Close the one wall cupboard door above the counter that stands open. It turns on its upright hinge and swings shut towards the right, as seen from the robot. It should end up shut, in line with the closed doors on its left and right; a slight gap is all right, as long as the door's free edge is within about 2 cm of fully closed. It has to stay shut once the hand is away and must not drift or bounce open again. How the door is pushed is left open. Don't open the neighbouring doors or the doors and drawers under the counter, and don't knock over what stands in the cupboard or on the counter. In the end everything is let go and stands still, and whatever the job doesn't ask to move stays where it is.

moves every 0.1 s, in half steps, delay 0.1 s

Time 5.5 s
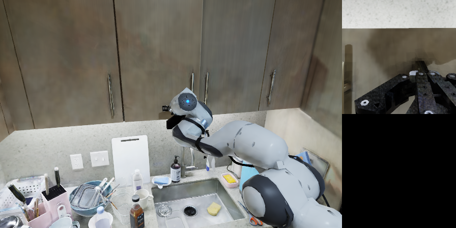C519 R500579508484538591401500483000e569581353

R493502525502492501500
R493502521500492500500
R495502515500494500500
R495502511
R496502509
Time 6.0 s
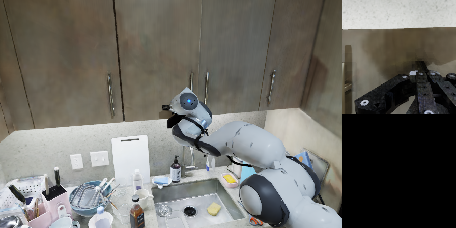C519 R500579510482537591402499481000e568583355

R497504507
R497504507
R499504506
R498502504
hold
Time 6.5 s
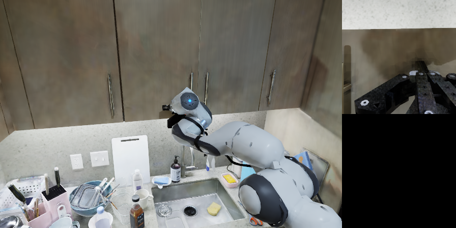C519 R499579511481537591402499480000e568583356

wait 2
R503500488
R504500476
R512478444
R519456412
R531440382498502499540
R540432362496502498540
